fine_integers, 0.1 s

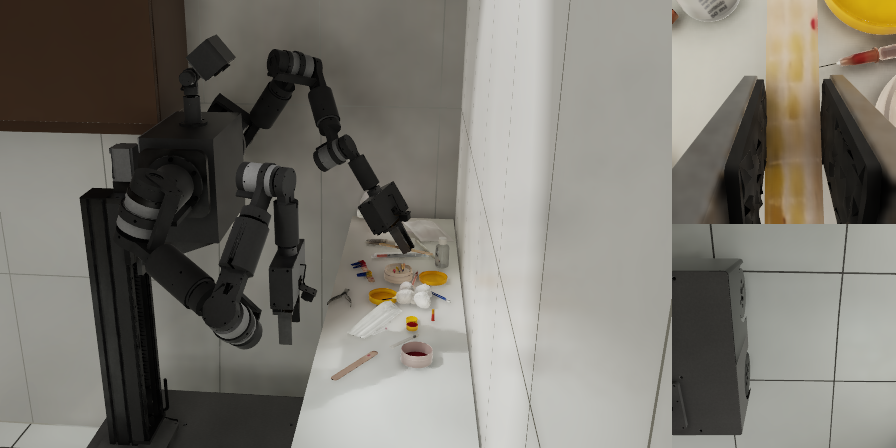R 292 -414 79, 1 0 -100, -1 -100 0, 86. L 515 92 59, 52 -14 -84, -32 -95 -5, 15. Camera 526 -1776 800, -10 93 -34, 99 10 0
29154,-41379,7852,31408,-103,111,8600,51507,9172,5939,29244,-5055,8688,1535

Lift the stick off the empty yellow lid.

29154,-41370,7852,31403,-105,140,8600,50940,9947,5073,29640,-3784,8592,1013
